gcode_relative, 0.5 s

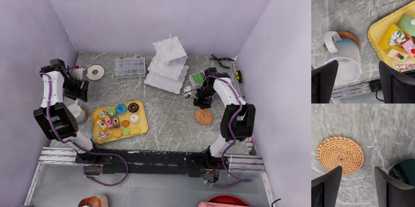R 309 -266 90, 0 30 -95, 100 6 1, 55. L 281 400 147, 22 -16 -96, -21 -97 12, 66. Camera -161 -13 972, 46 1 -89, 4 -100 1

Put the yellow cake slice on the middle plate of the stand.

T1 G91 G1 X59.7 Y-25.7 Z20.6 A2.3 B-0.2 C-13.3 S38.9
T2 G91 G1 X-46.9 Y-31.6 Z-0.5 A-3.1 B-10.3 C-6.0 S76.6
